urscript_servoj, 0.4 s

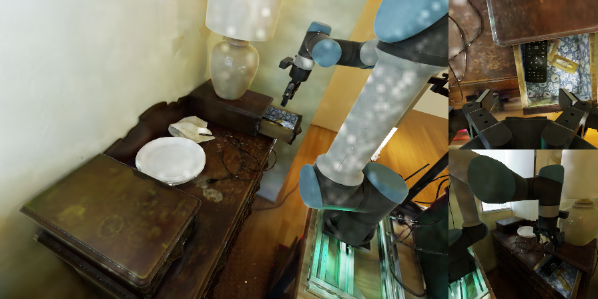R joints -245 -89 115 -117 -84 -59, 337 -356 191, 10 2 -99, -11 -99 -3, 85. Camera 260 552 609, 26 -72 -64, -90 -43 12
servoj([-4.2810, -1.5572, 2.0041, -2.0426, -1.4739, -1.0289])
rq_move(0)

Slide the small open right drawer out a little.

servoj([-4.4181, -1.4678, 1.9986, -2.1324, -1.4518, -1.2854])
